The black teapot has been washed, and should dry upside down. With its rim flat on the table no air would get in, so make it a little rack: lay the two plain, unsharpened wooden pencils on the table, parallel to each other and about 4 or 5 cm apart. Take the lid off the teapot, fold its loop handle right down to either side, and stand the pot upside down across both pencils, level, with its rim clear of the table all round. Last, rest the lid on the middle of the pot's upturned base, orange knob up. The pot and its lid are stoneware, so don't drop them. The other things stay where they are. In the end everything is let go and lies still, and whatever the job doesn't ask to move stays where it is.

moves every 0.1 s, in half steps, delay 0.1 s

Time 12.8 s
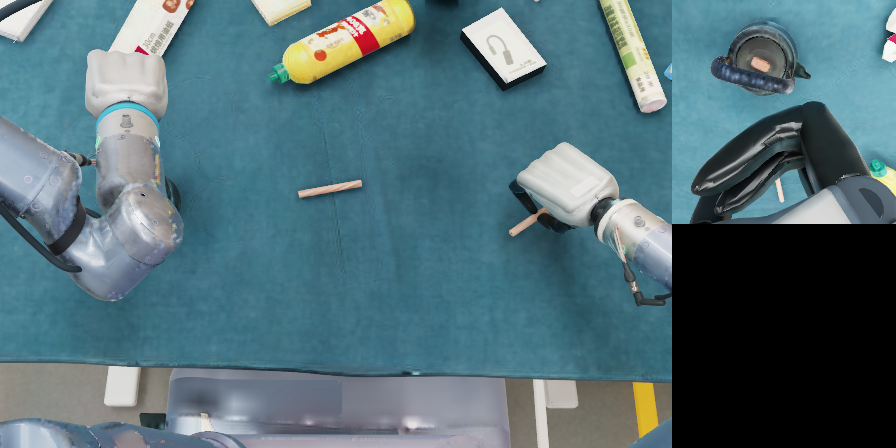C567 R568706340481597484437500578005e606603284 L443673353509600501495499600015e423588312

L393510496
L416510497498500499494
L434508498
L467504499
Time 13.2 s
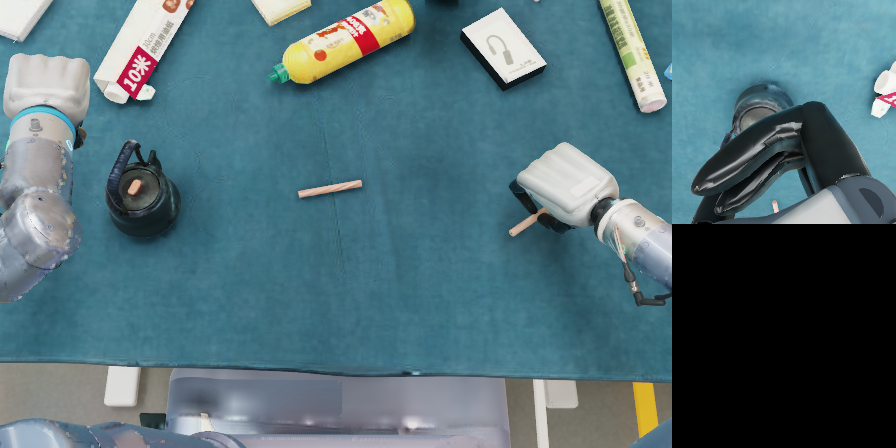C567 R568706340481597484437500578005e606603284 L424674353509600501495500600000e410583305

L488502499
hold
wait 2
R475496501498504499499 L511516497
R447494504498510499499 L524530495
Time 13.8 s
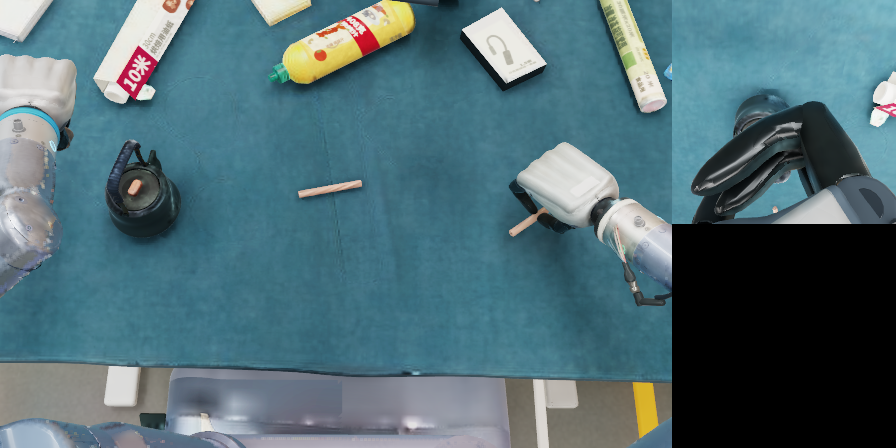C567 R568706340481597484438501578005e605604285 L421675353509600501495500600000e408583303

R410490503495516503499 L533540493
R391492502493520504499 L533538495
R375492500492522506499 L530534496
R375492502493526504499 L526528495
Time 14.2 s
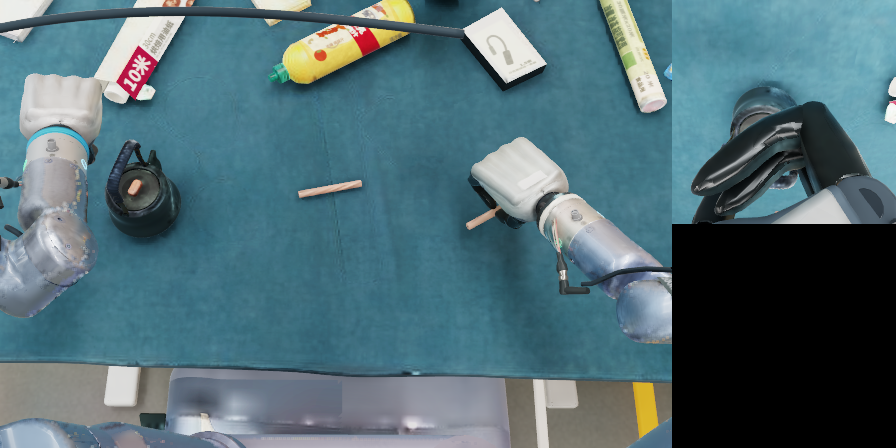C567 R551704341482597484446504584005e600606290 L427682352509600500495500600000e412591306

R373496499493522502499 L531510494
R375500500493518502499 L536496491
R380506499495518503499 L545492490
R383508502496518501499 L546496486
